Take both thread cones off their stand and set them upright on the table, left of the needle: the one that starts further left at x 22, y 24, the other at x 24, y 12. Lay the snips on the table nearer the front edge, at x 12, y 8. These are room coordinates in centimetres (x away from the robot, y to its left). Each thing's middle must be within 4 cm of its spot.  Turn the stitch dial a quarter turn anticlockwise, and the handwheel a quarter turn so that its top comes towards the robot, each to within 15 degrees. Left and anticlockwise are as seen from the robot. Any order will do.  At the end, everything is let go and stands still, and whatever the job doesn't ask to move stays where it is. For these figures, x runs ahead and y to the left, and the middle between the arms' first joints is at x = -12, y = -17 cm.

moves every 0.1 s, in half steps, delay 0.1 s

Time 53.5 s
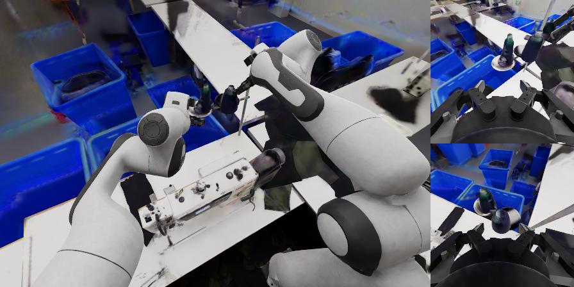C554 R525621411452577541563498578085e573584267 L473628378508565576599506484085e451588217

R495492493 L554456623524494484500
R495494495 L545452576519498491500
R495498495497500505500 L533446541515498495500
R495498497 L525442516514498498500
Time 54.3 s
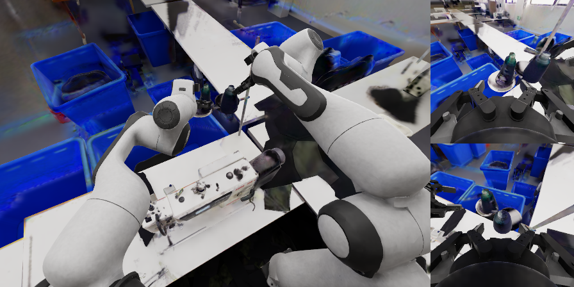C554 R524620410450577540563500578085e573584267 L478627397510557582599500488085e448599235

L513474494
L503484491
L497494492
L493502495
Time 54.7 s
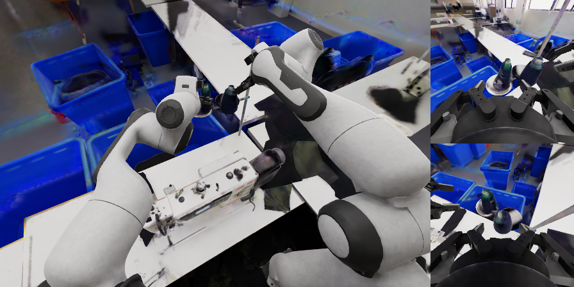C554 R524620410450577540563500578085e573584267 L481622397510554583599500488085e449598234

L495506495
L499508496
L501508496
L503506495
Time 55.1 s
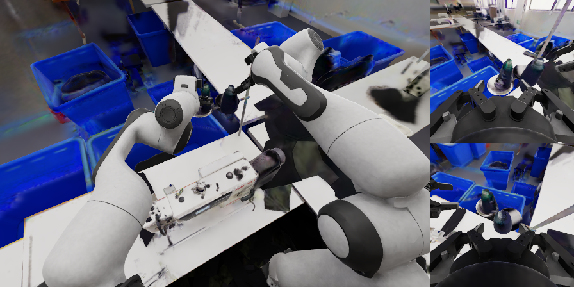C554 R524620410450577540563500578085e573584267 L480622397510554583599500488085e449598234

L501502496
hold
hold
hold
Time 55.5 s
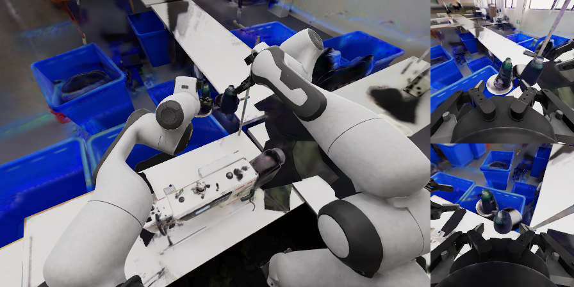C554 R524620410450577540563500578085e573584267 L480623396510555583599501488085e449598234

hold
hold
hold
hold
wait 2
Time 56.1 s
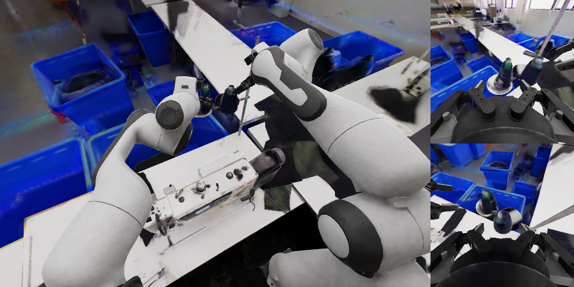C554 R524620410450577540563500578085e573584267 L480623396510555583599501488085e449598234

hold
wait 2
R496518511500484500500 L512510522502504498500
R491536520500468500500 L519520543506506497500
R481556531500462500500 L532534574510512496500
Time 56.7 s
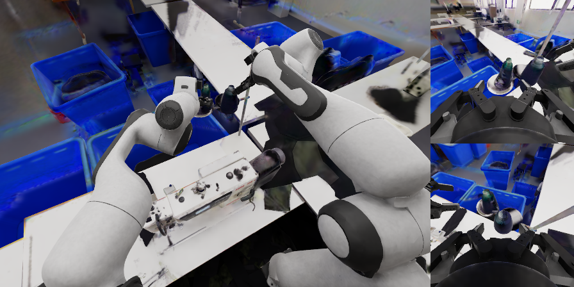C554 R524621409449577539561501579085e573584268 L480623396510555583599501488085e449598235

R474572549502462500500 L543546604512516496500
R469574556502474500500 L546550622512516498500
R464568551502482502500 L544552631512516498500
R464552540502490502500 L534546624512512500500
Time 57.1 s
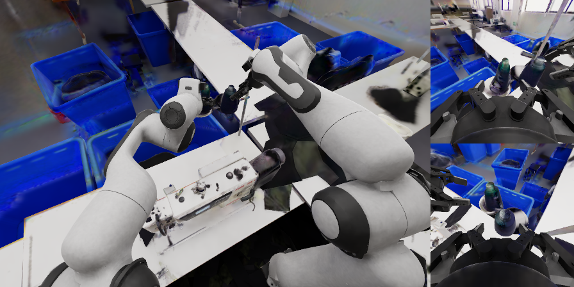C554 R521630412444577530549502587085e573586274 L485628404515553584599499483085e449605242

R467536534504494501500 L524540612510508500500
R478518526506496501500 L515530593509504503500
R487508520506496501500 L510524575505502505500
R493504519506496501500 L505514554503500506500
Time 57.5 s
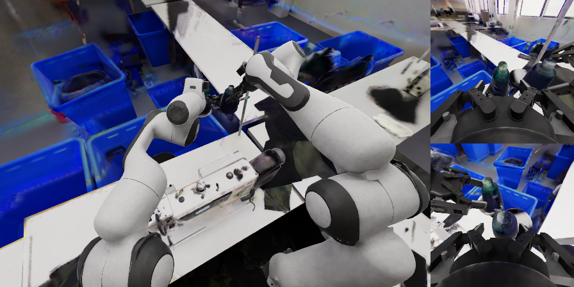C554 R517635414443577528547503588085e572588279 L488635416519549585598497479085e450618253

R497502519506496501500 L502506538503500506500
R497504519506496501500 L501504528503500506500
R497506519506496501500 L498506523503500506500
R497508517504498499460 L497508519501500508460
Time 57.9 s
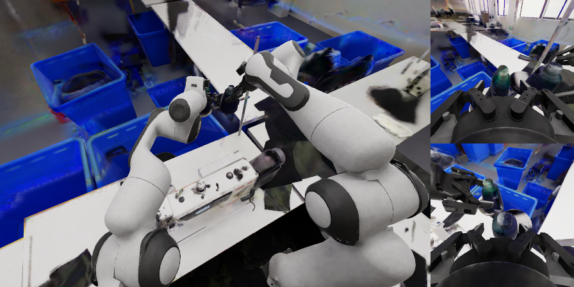C554 R516635415443577528546502589085e572588279 L489635420520548585598497479085e453624257

R498508514502498500460 L499512518501500508460
R499504508502500500460 L501506518503500506460
R501500504500500500460 L499492516504500501460
R502500500500500500460 L494484511504500499460
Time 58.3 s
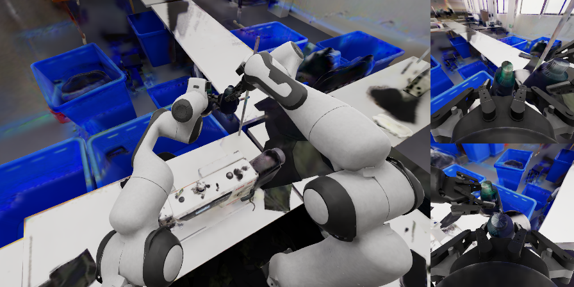C554 R516636417442577529545501589061e572589281 L490638421518550585598500479055e454626258

R502500498500500500460 L491484506502500500460
R502500498500500500460 L492484501502500500460
L494484499
L495484497
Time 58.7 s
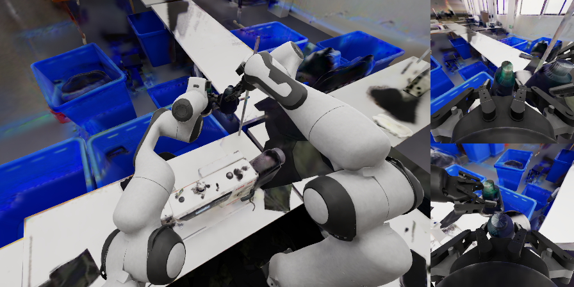C554 R516636417442576529545501589061e572589281 L489638422518549585598501479055e455628259

L497486496
L499490496
R504482497 L501476496
R504466497 L499462494
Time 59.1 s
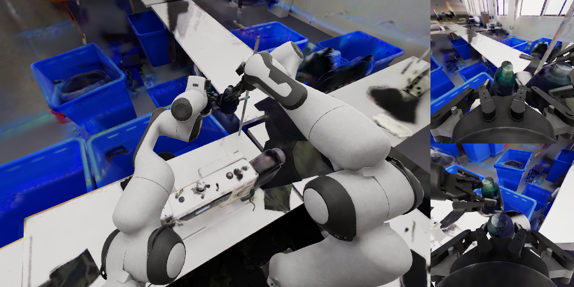C554 R516636417442576529545501589061e572589281 L489636422518549586598501479055e455628259

R517448491 L495446481
R528434483 L493438467
R535436476 L491444459
R540442471 L490456451
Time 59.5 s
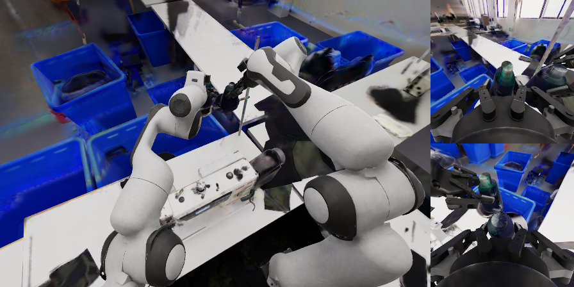C554 R518630418442576529545500589061e573589281 L489627421518546587598501479055e454626258

R530458471 L491480457494500499490
R518472475 L494500464494500499490
R509482478 L497512472493498497490
R505488481 L498516478493498497490
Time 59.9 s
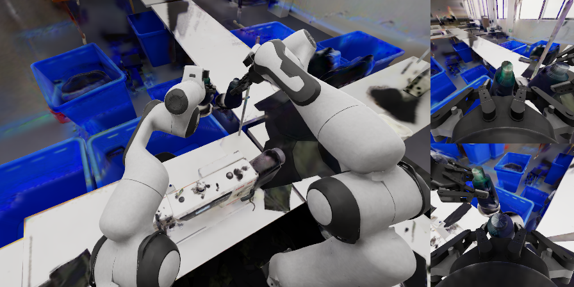C554 R521626416442576530545500589061e574588279 L488623418518547586598502478055e453621255

R505490481 L499514482495498497490
R505490481 L497508484495498495490
R505490483 L497508484
R506490487 L502514486
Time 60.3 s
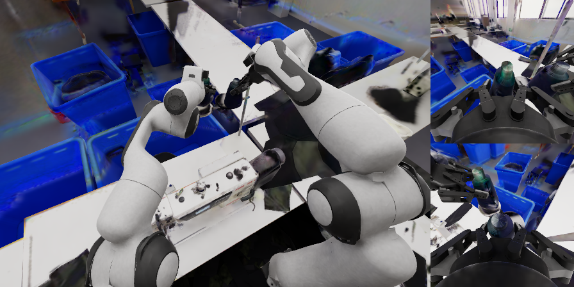C554 R521625415441576529544500590061e574588279 L487622417518547586598500479055e452619254

R502496489 L507524491
R501502494 L511528494
R499506496 L510524500
R500510498 L507514503
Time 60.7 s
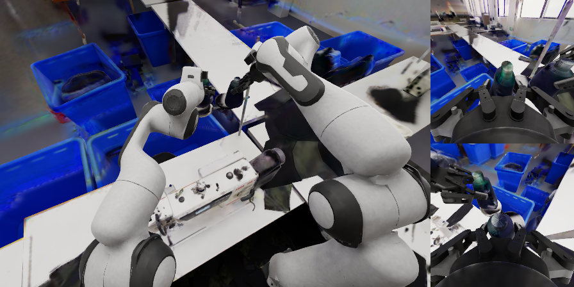C554 R521623414442576529545501589061e574587277 L487624415518549585598500479055e452617253

R502510500 L503502504
R504506501 L501494504
L501492504
R502498502 L501492504
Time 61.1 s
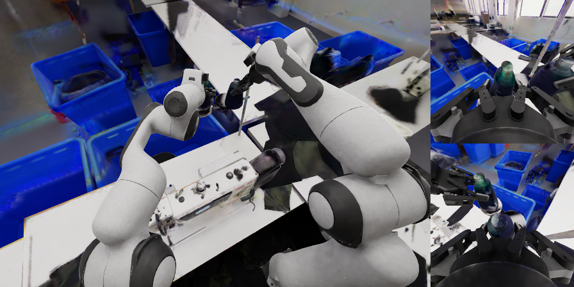C554 R521625414442577528545501589061e574587277 L487625415518549585598500479055e451617253

R500496502 L501494504
R500496502 L501494504
L501496504
L501498504
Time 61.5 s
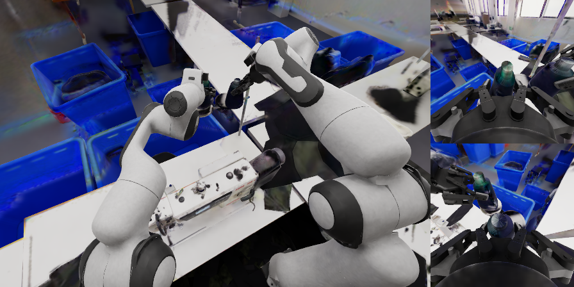C554 R522624414442577529545501589061e574587277 L487625415518549585598500479055e451617253

L503500504
L503502504
L503504504
L503504504
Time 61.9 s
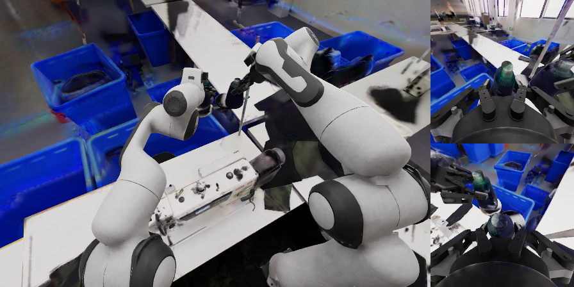C554 R522624414442576529545501589061e574587277 L487624415518548586598500479055e452617253

L501504504
L501504504
L501504504
L501504504
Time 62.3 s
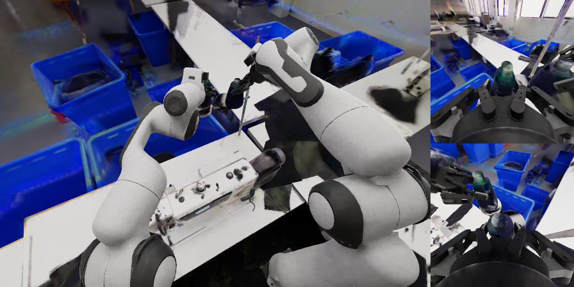C554 R522624414442576529545501589061e574587277 L488624416518549585598500479055e452617253

hold
hold
hold
hold
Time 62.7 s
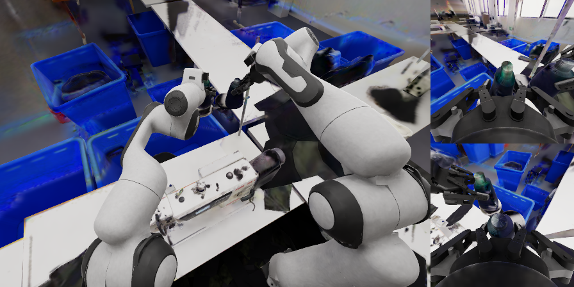C554 R522624414442576529545501589061e574587277 L488625416518549585598499479055e452617253

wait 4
L484502476
L470504454
L441506412500504502490
L419510373
L400516334496506503490
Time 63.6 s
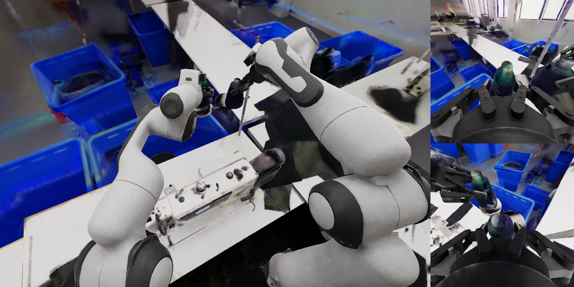C554 R522624414442576529545501589061e574587277 L482624413521546586597498478055e447612247

L394524309495504505490
R477502485500506500490 L401534301493504509490
R477502485 L433546335494502511490
R458504466500510500490 L443554351494500513490
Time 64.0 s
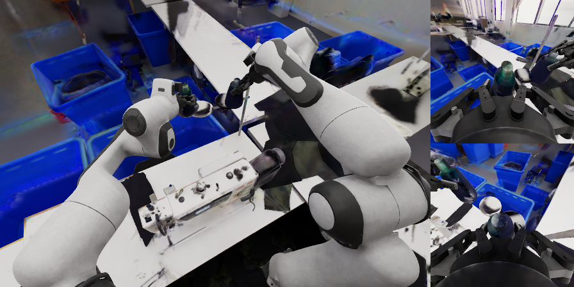C554 R521624414443576530546500589061e573587277 L468620395525545586597496475055e436599232

R467504469500508498490 L465554382496500511490
R438506443500516498490 L461548387497502509490
R453504451500514498490 L465542400497500509490
R428506429500520500490 L452542390497500509490
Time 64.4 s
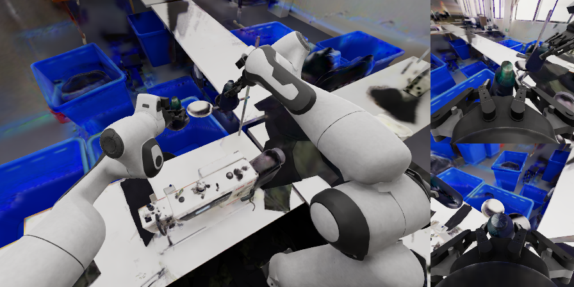C554 R513625410445576533551500586061e572586272 L459623379525547585596497473055e430592217

R450506443500514500490 L463540407497500509490
R427508427500522500490 L451542384499502506490
R409512412498528500490 L440544366499504504490
R384514395498536500490 L430544345500508502490
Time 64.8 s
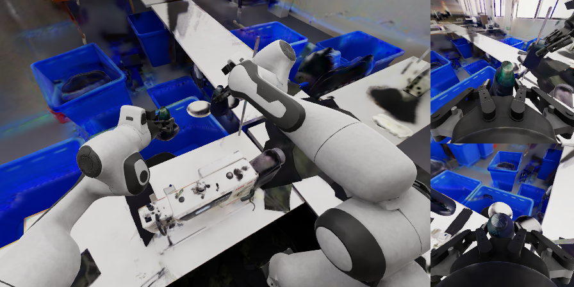C554 R502625402448576538559500581061e570584264 L450624367523549584597499474055e425590203

R367514382498536500490 L421538328502512502490
R364514376500538500490 L424532320504516499490
R371512381500538500490 L433528314504518497490
R376512388500538502490 L443528311504520497490e414586305
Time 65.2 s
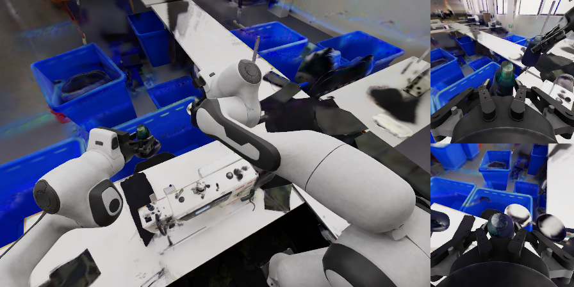C554 R479627384457577547573500568061e568583255 L432628347521550584597501476055e417592184

R380512396500538502490 L449528312504520499490
R384514399500536502490 L453534313502518500490
R387514401498532502490 L456540317502518502490
R392518398498526502490 L458552318502516502490
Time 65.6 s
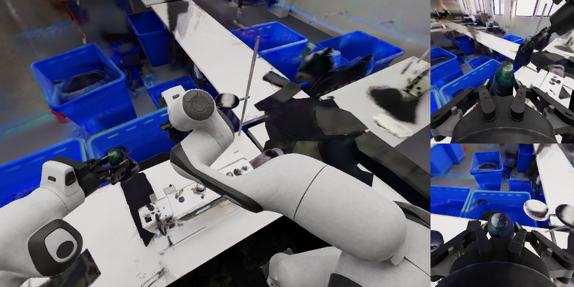C554 R458630365466576555584499554061e565583250 L416630323526549583596499471055e408603158

R394518400496522501490 L461560322504516501490
R394518398496514501490 L468574327504516501490
R392520394494508501490 L471584333505516503490
R395526389492498503490 L478598341505516503490
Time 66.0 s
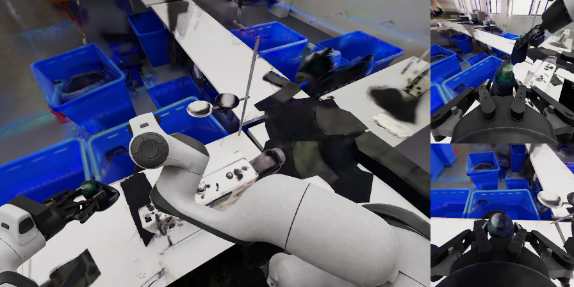C554 R442634344472575560589498546061e562583248 L402637299530550582594498467055e408620136

R398532383492492503490 L484606351505514503490
R407540375492484501490 L492618362505512503490
R414544370492480499490 L497626371505512503490
R425548364492474499490 L503634382505512503490
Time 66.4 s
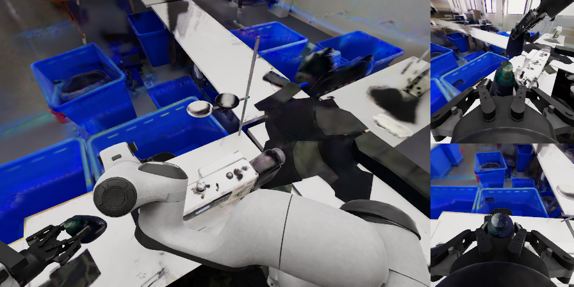C554 R426640319466575557585499552061e560584249 L391656275535549580592498461055e418638118

R433554361494468499490 L506638390503512506490
R438558358494464499490 L509638395503510506490e595558450
R440560356496462501490 L508638399503510506490e593540459
R442568357496462501490 L510644411501508506490
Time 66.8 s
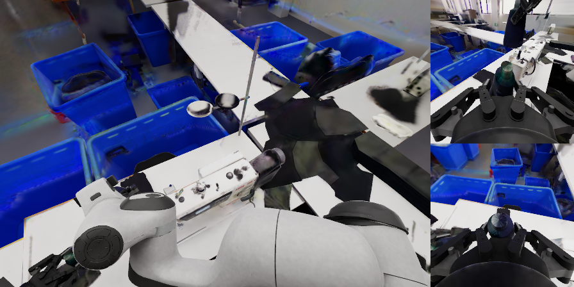C554 R417646297458576550576499565061e559584248 L386675260539547579590498457055e427648111

R440576358494464501490 L509654421499506506490
R447604375494468499490 L516664447497506507490
R452628390492472499490 L519670467495506507490e500496500
R463658425489480498490 L520666485495504505490e473486510
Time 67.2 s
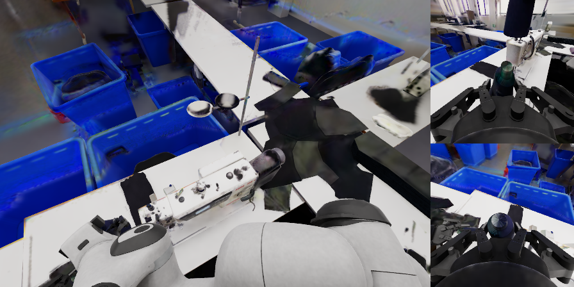C554 R411657274449574544562496578061e556585251 L384698248541545580589499455055e434653108

R474680454488486498490 L515662495493502507490
R483692483487492496490 L512636502489502510490
R489700498487498496490 L511608504487504510490
R490700504489500498490 L509572505489504510490
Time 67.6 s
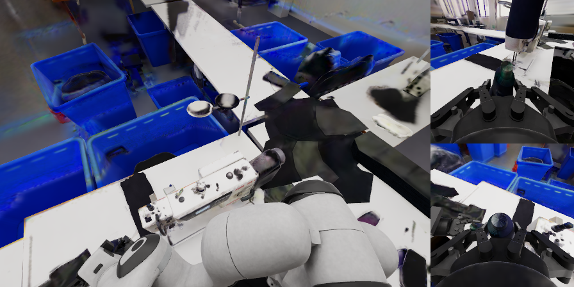C554 R410681264446574539555497583061e547589262 L386721246541543580589498455055e431656108

R492698503491502497490 L507550503489504510490
R492690501493502497490 L508528501491502510490e480466511
R492682503495504497490 L510514500491502510490e489462508
R487648508 L512504498491502510490
